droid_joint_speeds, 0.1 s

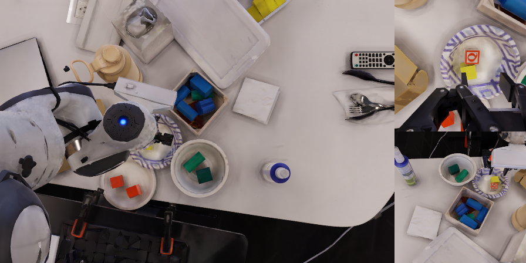R joints 28 32 -18 -146 66 171 132, 391 -18 114, 1 -1 -100, -9 -100 0, 47. Camera 338 -153 1177, 8 1 -100, 17 -98 0

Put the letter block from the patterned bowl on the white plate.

[0.02, 0.01, -0.01, 0.01, -0.02, -0.01, 0.03, 0.47]
